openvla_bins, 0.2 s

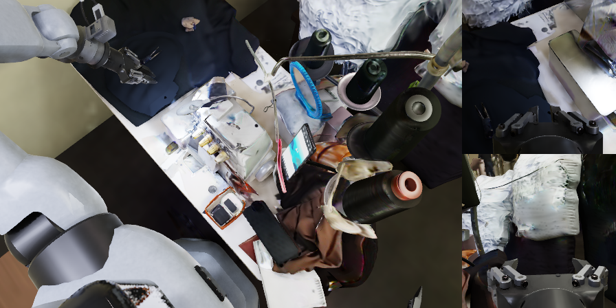R 407 283 677, 49 -68 55, 86 50 -14, 90. L -213 -206 965, 52 15 84, 26 91 -32, 20. Camera 973, 0 -33 -94

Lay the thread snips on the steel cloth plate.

128 128 128 128 128 128 255 114 113 134 127 123 113 72
